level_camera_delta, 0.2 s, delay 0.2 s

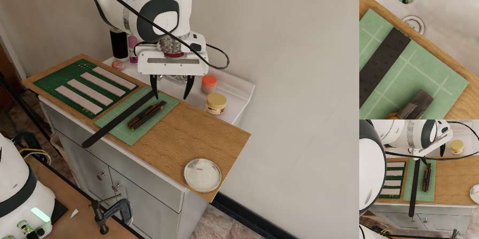R 8 456 581, 2 100 2, 100 -2 5, 82. Camera 533, 5 70 72, 100 -7 0

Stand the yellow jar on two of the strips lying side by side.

R603499516497433501501
